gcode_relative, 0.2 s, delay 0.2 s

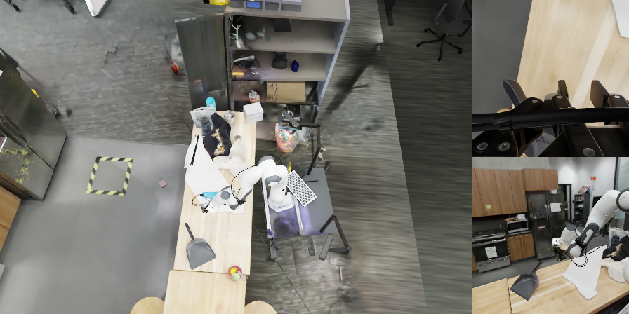R 584 83 205, 50 1 -87, -86 -10 -49, 30. Camera 425 956 2787, -5 -46 -89, -99 11 -1

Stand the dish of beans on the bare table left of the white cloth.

G91 G1 X-20.4 Y-43.7 Z11.3 A1.5 B1.9 C-6.0 S30.2
